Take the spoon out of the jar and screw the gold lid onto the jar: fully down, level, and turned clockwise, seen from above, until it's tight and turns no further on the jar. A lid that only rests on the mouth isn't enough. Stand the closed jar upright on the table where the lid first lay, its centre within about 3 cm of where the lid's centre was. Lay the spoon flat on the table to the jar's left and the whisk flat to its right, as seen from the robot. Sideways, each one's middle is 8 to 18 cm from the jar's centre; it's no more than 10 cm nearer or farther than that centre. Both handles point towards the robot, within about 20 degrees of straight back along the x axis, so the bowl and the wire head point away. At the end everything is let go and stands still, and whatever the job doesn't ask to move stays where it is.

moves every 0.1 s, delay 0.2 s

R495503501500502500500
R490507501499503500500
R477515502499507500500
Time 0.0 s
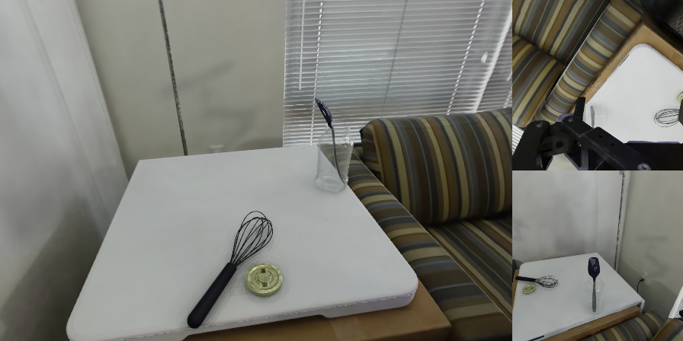C530 R591497325497597525425515436088e675439222

R466522503498510500500
R466522503497510500500
R463524504496511500493
R460525505496512500493
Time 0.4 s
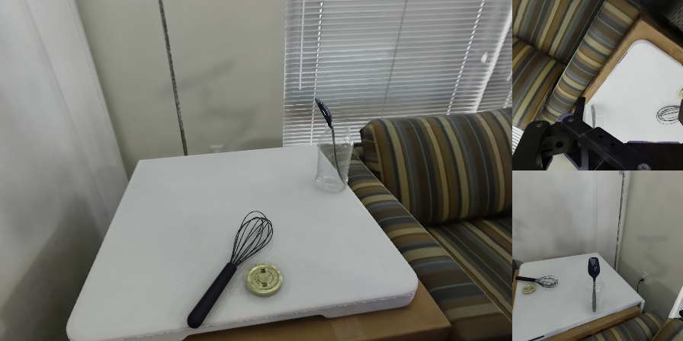C530 R585502325498597525421514441088e671436224

R456524506496514500495
R463518506496511500500
R462518507496512500500
R460519509496513500500
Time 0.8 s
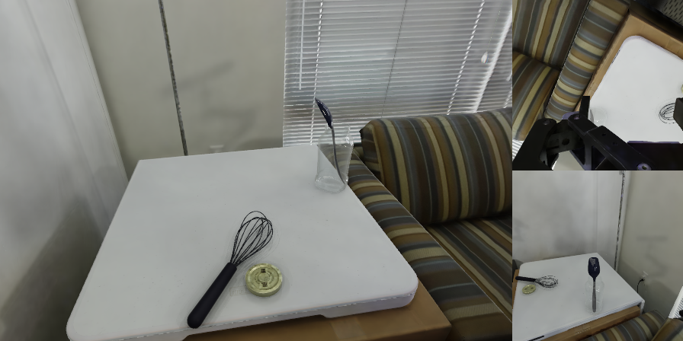C530 R575510325500597523415513449081e663428231

R456521509496514500500
R463517507496512500500
R462519507495512500492
R459520508495513501492
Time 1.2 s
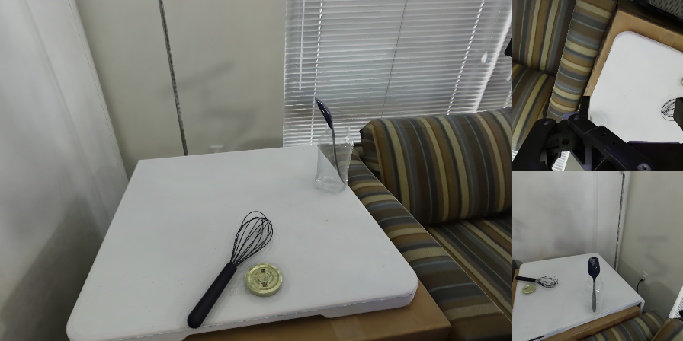C530 R565516327503598521410512458081e653422238

R455523509495514501495
R462519507496511500500
R460521507496512500500
R458522508496513501500
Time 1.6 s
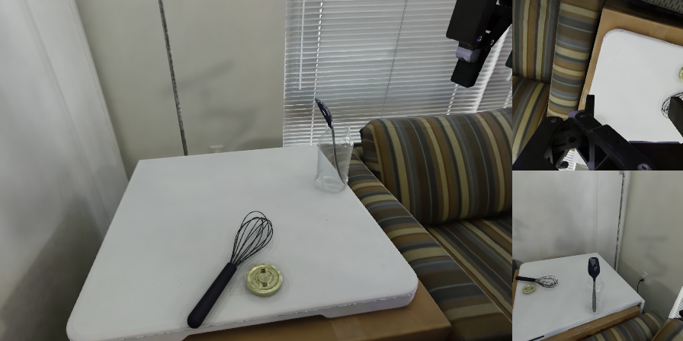C530 R556522328504598518406510468073e643418247

R455524509496514501500
R463519509497511500500
R462520511497511500493
R459521512498512500493
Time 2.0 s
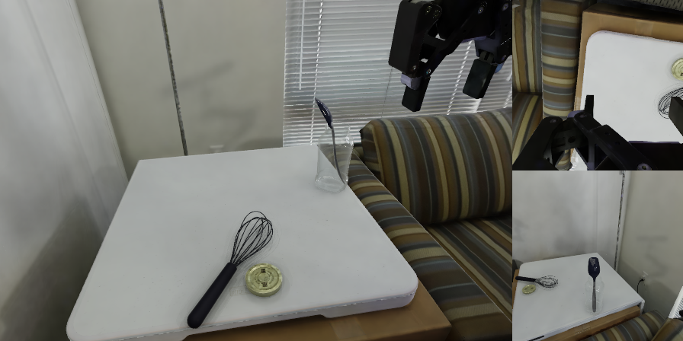C530 R545529328504599514403507478074e633416257

R455524512498513500495
R462520510498510500500
R461522510498511501500
R459523511498512501500
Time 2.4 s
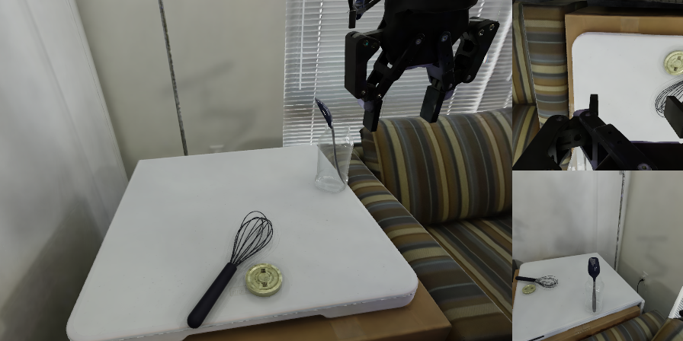C530 R535535329505599512401507488067e625416268

R455525511498513501500
R462520509498510501500
R460522508497511501493
R457523508498512501493
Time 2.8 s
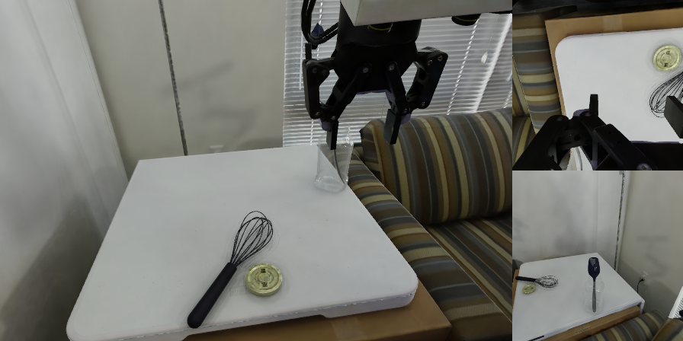C530 R526541331505599509400505499067e617419278

R453525508498513501495
R460521506498510501500
R459524507498511501500
R458525509498512501500
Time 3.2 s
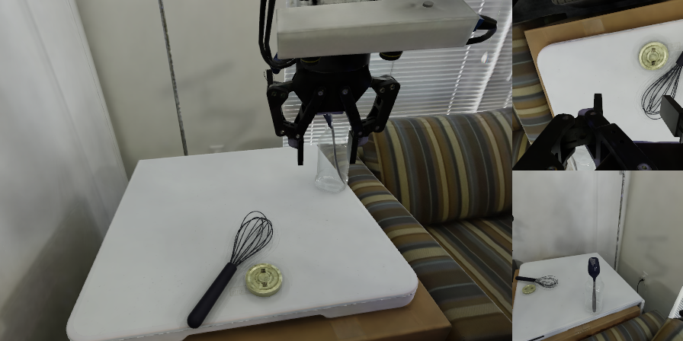C530 R516548332505600506401504509060e609424288

R454527510499513501500
R462523509499510501500
R463527509499510501494
R462530510499511501494
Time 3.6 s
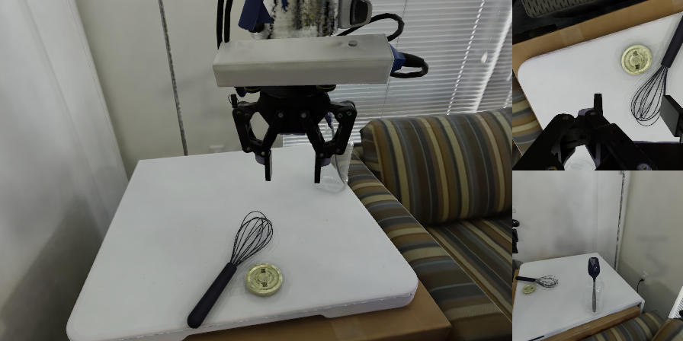C530 R506554333503600504402503520060e602430295

R460533510500512501500
R466527509500509500500
R467531508500508500500
R467533509501509501500
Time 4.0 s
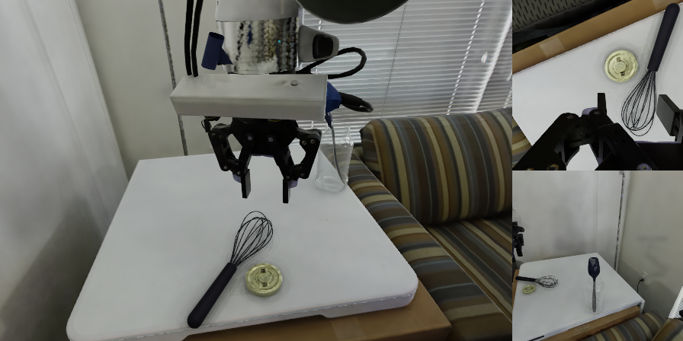C530 R498562333503600501404502529054e594437300

R466536510501510501500
R471532509501508501500
R473529509501507501500
R475525509501506500500
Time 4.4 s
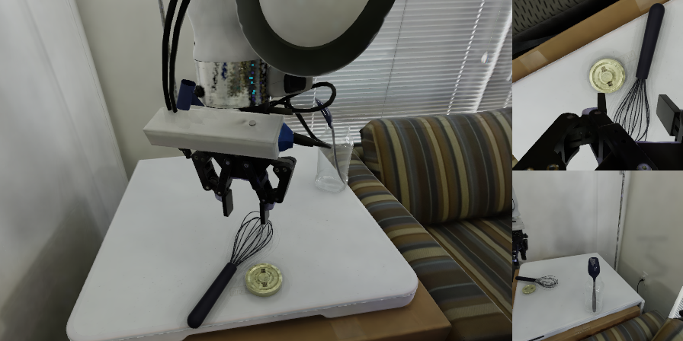C530 R491572334502600500407502536054e588444304

R477522509501506500500
R479519509502505500500
R482516508502505500500
R484513507502504500500
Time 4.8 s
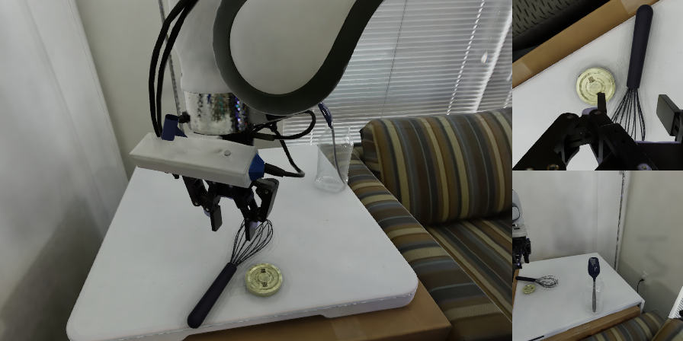C530 R486578335501600499409501541054e583451306

R487509507502503500500
R488508507502503500500
R489508507502503500500
R489509507502503500500
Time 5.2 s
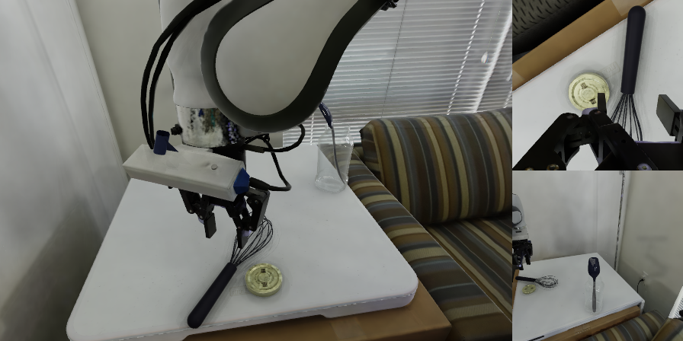C530 R484581335501600498410501543054e581454306

R488510506502503500500
R489508506502503500500
R490506505502502500500
R492504505
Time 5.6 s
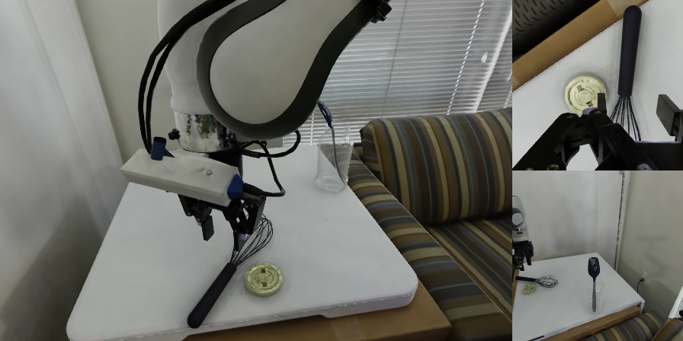C530 R482583335501600498410501544054e580456307

R493502506
R494501506
R494501506
R495502504
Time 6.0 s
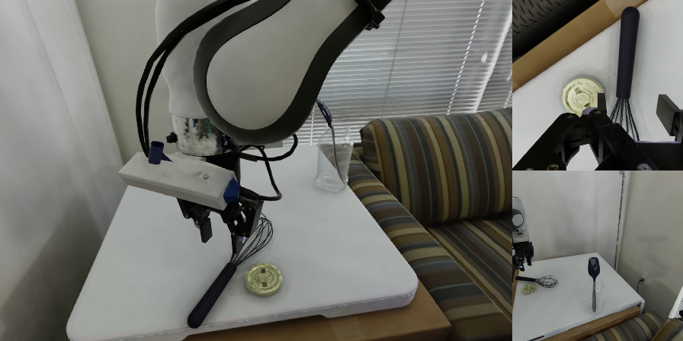C530 R482584336500600498411501545054e579457307

R497502502
R498501501
hold
hold
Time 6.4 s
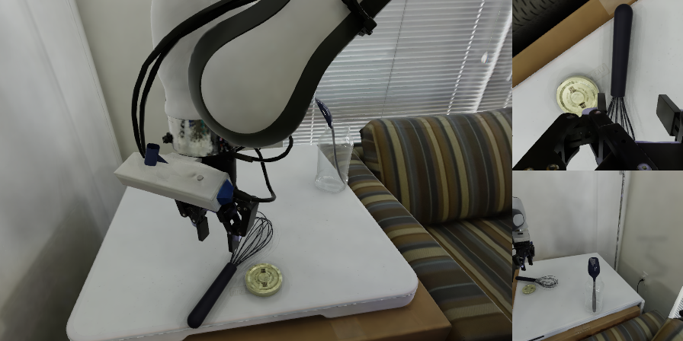C530 R480584337500600500411500545054e578458306

R502499501
R503499500
R502499499
R502499499
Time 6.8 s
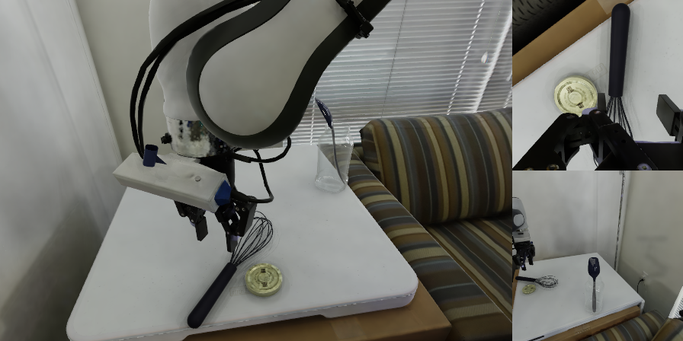C530 R480585337500600500411500546054e578459306

R502499499
R502499499
R502499499
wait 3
R500503499
R500507498
R499519496
R499530494500501500500
R497542493
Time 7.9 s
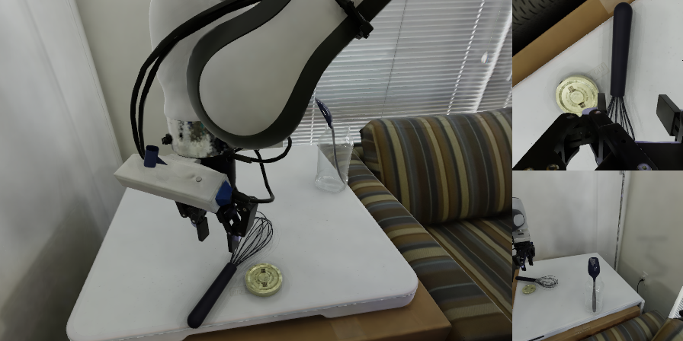C530 R480585337501600500411501545054e577460306

R494549494
R491548496501501503500
R490545499501501503500
R490535502501501503500
